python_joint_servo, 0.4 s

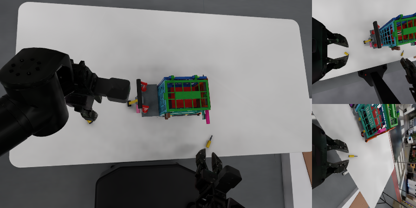R joints 29 -21 41 -128 -36 12 -76, 245 -147 40, 62 -33 -71, -46 -89 1, 32. L joints -104 59 -120 -108 25 28 -62, 400 250 140, -15 -19 -97, -97 20 11, 38. Camera 300 194 843, 15 -18 -97, -3 -98 18
right.servo_j([0.502, -0.373, 0.720, -2.239, -0.623, 0.202, -1.335])
right.gripper.move(0.032)
left.servo_j([-1.809, 1.035, -2.098, -1.889, 0.442, 0.490, -1.084])
left.gripper.move(0.038)

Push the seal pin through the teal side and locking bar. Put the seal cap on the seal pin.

left.servo_j([-1.738, 1.041, -2.160, -1.718, 0.246, 0.033, -1.097])
left.gripper.move(0.039)
